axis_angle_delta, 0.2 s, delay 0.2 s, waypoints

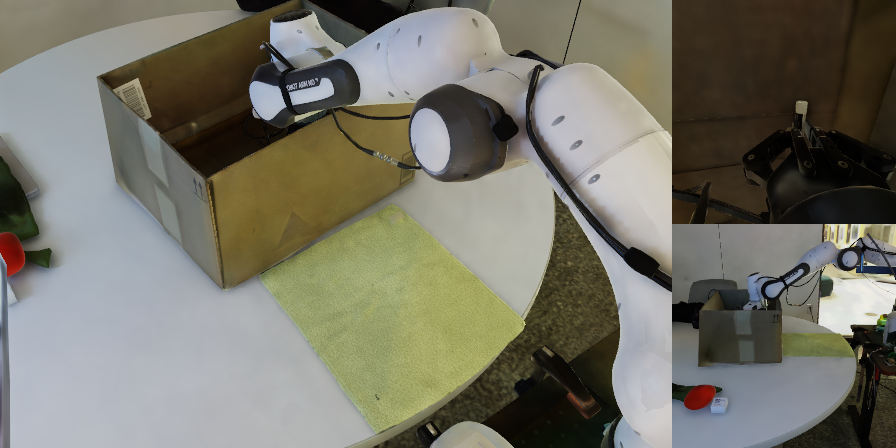R 748 -1 35, -12 -2 -99, -98 -12 13, 16. Camera -90 466 881, 61 -37 -70, -53 -85 0

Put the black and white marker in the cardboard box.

position: 1.2 0.1 1.0; rotation: 0.37 -0.71 0.60 2.8; gripper: 4.2
